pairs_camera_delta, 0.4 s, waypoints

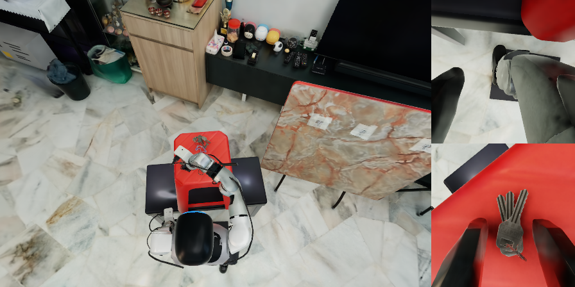R -141 101 1114, -43 19 88, 55 -72 42, 33. L -244 448 1375, 2 5 100, 99 -16 -1, 76. Camera 1529, 1 -48 -88

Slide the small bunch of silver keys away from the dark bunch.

R: position x=+16 y=-29 z=-48 rotation rx=+0.0 ry=+0.0 rz=+0.0 grip=+10
